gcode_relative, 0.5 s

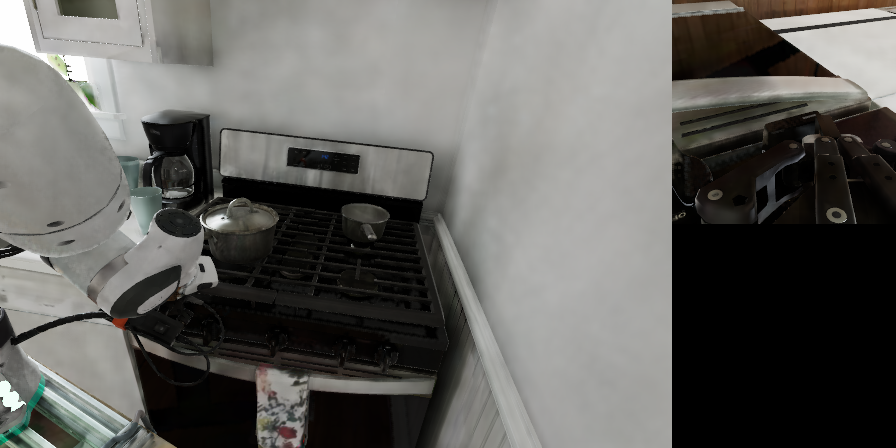R 265 -59 -16, 13 44 -89, -27 88 39, 0. Camera -118 -605 525, 85 33 -42, 40 -91 9

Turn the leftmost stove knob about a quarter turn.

G91 G1 X0.2 Y0.3 Z0.0
